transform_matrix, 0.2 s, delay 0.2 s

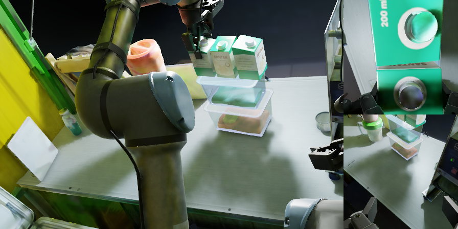R 378 -168 357, 57 54 -62, 68 -73 0, 88. L 782 254 305, 0 0 -100, -99 14 0, 72. Camera -100 -229 866, 62 50 -60, 39 -86 -32
right matrix: 0.455 0.681 0.574 0.378 0.418 -0.732 0.538 -0.168 0.786 -0.005 -0.618 0.357; gripper: 0.088
left matrix: -0.140 -0.990 0.000 0.782 -0.990 0.140 0.000 0.254 0.000 0.000 -1.000 0.305; gripper: 0.072

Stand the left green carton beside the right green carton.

right gripper: 0.087
left matrix: -0.138 -0.990 0.005 0.781 -0.990 0.138 0.001 0.253 -0.002 -0.005 -1.000 0.304; gripper: 0.032
